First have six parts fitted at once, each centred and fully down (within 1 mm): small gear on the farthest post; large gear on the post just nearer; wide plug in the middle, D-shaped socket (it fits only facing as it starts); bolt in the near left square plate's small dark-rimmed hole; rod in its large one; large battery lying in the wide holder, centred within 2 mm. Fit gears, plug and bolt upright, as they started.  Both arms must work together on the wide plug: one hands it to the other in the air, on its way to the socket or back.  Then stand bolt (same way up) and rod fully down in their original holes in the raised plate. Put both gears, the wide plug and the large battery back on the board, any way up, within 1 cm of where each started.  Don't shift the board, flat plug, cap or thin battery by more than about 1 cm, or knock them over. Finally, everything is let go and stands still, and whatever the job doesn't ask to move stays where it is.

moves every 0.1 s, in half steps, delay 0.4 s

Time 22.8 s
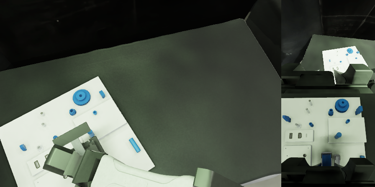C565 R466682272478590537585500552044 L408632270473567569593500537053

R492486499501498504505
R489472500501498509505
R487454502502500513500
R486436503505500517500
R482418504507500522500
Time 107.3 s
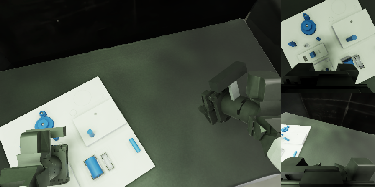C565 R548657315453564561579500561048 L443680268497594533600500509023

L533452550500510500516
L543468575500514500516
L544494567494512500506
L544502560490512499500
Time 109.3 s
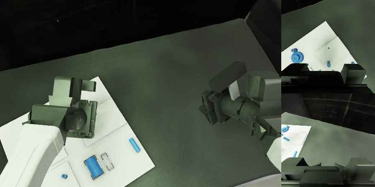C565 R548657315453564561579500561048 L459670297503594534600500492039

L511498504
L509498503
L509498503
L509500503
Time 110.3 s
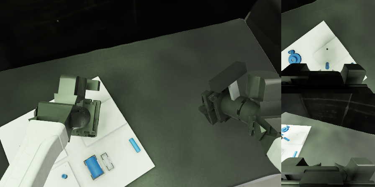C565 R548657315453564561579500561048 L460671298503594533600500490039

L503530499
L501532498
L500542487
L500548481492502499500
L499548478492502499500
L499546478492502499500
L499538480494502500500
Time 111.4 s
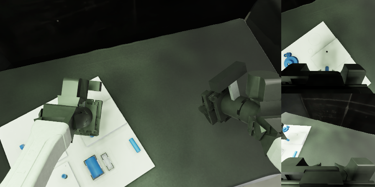C565 R548657315453564561579500561048 L461676300504593536600500490039

L497530478492502499500
L497524480494500500500
L496522482494500500500
L496522482494500500500
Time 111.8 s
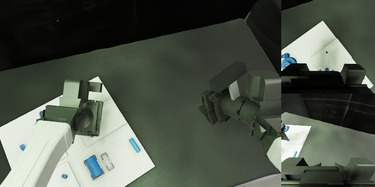C565 R548657315453564561579500561048 L461678301504593536599500490039

L496522482494500500500
L497518484
L497510490
L497504497
hold
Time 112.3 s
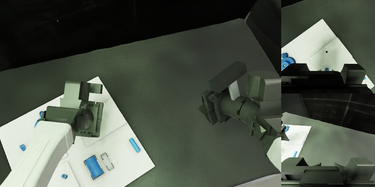C565 R548657315453564561579500561048 L461680300504594535599500490039

hold
hold
L500500500500502500461
L500500500500500500461
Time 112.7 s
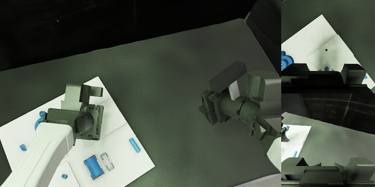C565 R548657315453564561579500561048 L461682298504594533599499490039

L500500500500500500477
L500500500500500500488
L500500500500500500488
L500500500500500500488
L500494500
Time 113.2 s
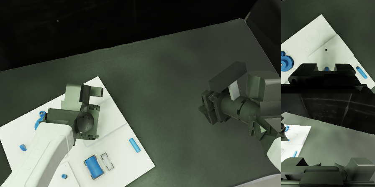C565 R548657315453564561579500561048 L461682298504594533599499489013

L500488500503498499490
L501478503504498499490
L501470503507500498490
L501460503509498499490
L501450503513498498490
L501436504516498497490
L500424506518498498490
L502418507520500497490
L502418507522500497490
L494416487520496499490
L485418469515494499490
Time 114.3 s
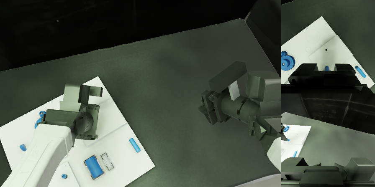C565 R548657315453564561579500561048 L461679298504593535599499489013

L475436444513490500490
L465456430513486500490
L459472424513484500490
L458474428515482501490
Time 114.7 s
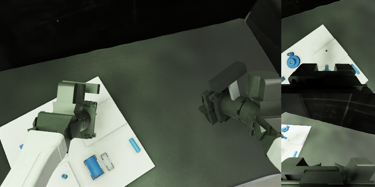C565 R548657315453564561579500561048 L461671298505590542599499489013

L458474428515482501490
L460472433516482502490
L458474432516480502490
L457478430516480502490
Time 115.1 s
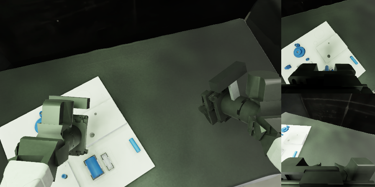C565 R548657315453564561579500561048 L457667286504589545600499493013

L457480430514480503490
L458486432514482503490
L459492430514482503490
L462500429511484504490
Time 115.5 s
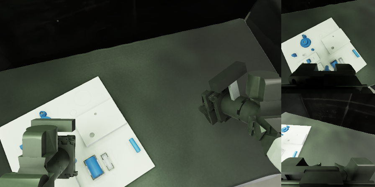C565 R548657315453564561579500561048 L451666271501586550600498501013

L474496455508488503490
L482510472505494504490
L487524483503496503490
L490532481
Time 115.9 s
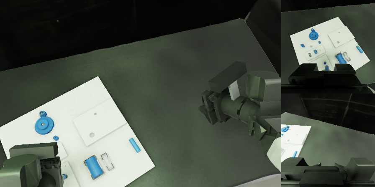C565 R548657315453564561579500561048 L445666261497583555600498509013

L490522488506496502490
L490512492508496503490
L491504495506498502490
L492504497
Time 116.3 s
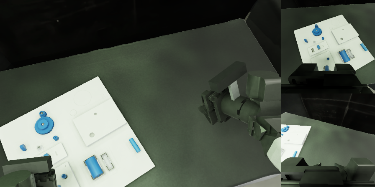C565 R548657315453564561579500561048 L443671256494583555599499512013

L494504500506498502490
L496506501
L496508499
L496504501
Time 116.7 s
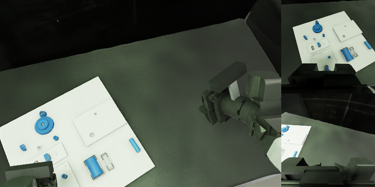C565 R548657315453564561579500561048 L442674254493583556599499513013

hold
L496496501
L496494501
L496494501
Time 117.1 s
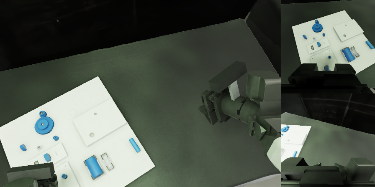C565 R548657315453564561579500561048 L442677254493582556599499513013

L496494501
L496494501
L497494501
L497492503
L497494501
L497496501
hold
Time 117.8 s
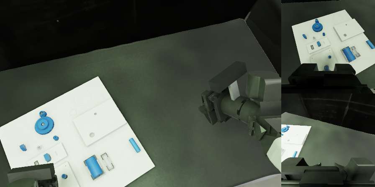C565 R548657315453564561579500561048 L442677254493582557599499513013

hold
hold
L500502500
L500506500496500499490
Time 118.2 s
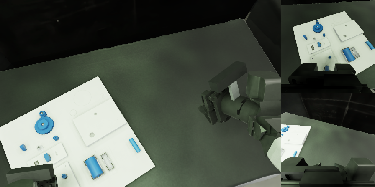C565 R548657315453564561579500561048 L442676254493581558599499513013

L501510498
L501514496492500499490
L502518494492500499490
L502520494490500499490
L502518494490500499490
L503520492490500499490
L503516492492500499490
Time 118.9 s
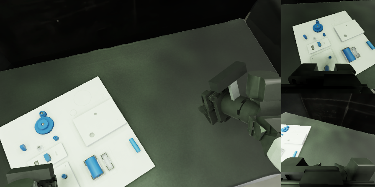C565 R548657315453564561579500561048 L442677254493582557599499514013

L503512492492500499490
L503510492494500498490
L502508494
L502508494
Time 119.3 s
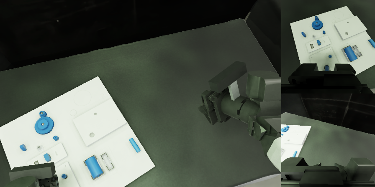C565 R548657315453564561579500561048 L442679254493584554599499514013

L502508494
L502508494
L502508494
L502506494
L501504496
L501502496
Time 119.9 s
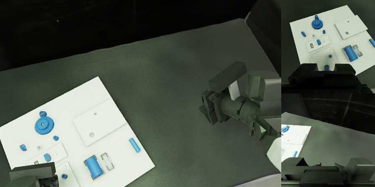C565 R548657315453564561579500561048 L442680253493585553599499514013

hold
hold
hold
hold
L500504500
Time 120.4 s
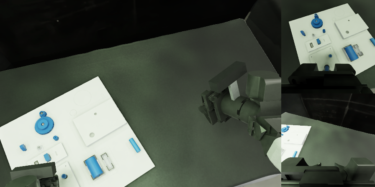C565 R548657315453564561579500561048 L442680253493585552599499514013

L500506500502500501490
L500508500492500499490
L501508503482500498490
L500506506475500498490
L500504506473500499490
L499502508477500498490
L499500508481500500490
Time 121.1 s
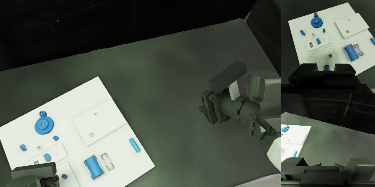C565 R548657315453564561579500561048 L442681253494586550599499514013

L499498508487500500490
L500498506491500501490
L500498506
L501498504
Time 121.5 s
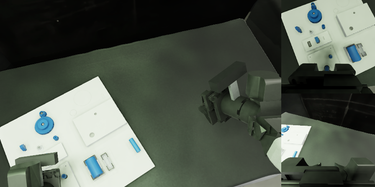C565 R548657315453564561579500561048 L442682254496593537599499514013

L501498504
L501498504
L501498504
L499498504
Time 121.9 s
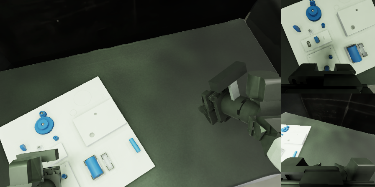C565 R548657315453564561579500561048 L442682254496594533599499514013

L499498504
L499498504
L499498504
L499498504
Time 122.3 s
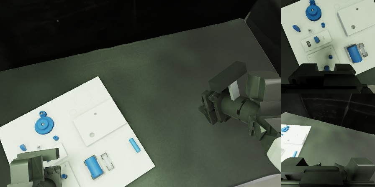C565 R548657315453564561579500561048 L442682254496595532599500514013

L499498504
hold
L499490502
L499482502
L499482504502500501515
L499484508504502499515
L499488508504500499514
L498488512506500500500
L498488512506500500500
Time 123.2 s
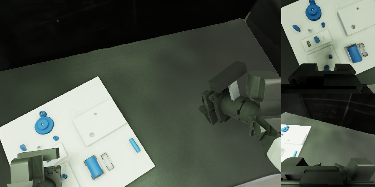C565 R548657315453564561579500561048 L442681254496595531599500514013

L498488512506500500500
L499488510506500500500
L499486510510500501500
L499486508515500501500
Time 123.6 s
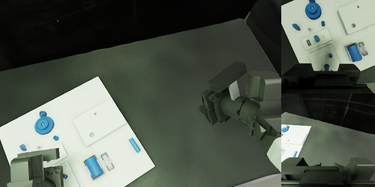C565 R548657315453564561579500561048 L442681253496595530599500514027

L499472508520500503500
L501464504521500501500
L500462500521500501500
L501460498523500502500
L505460510506502500500
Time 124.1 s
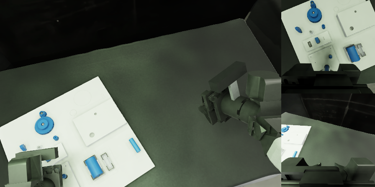C565 R548657315453564561579500561048 L442679254495594534599500514027

L509462522488506498500
L510492538482506498508
L509518541486506497508
L508538524484506498500
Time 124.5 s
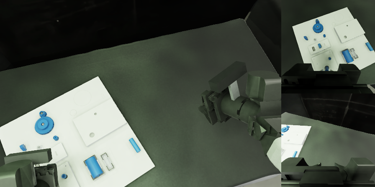C565 R548657315453564561579500561048 L442670257493588547599500514027

L508536520486506497500
L509526522492506499500
L506514519
L506514513
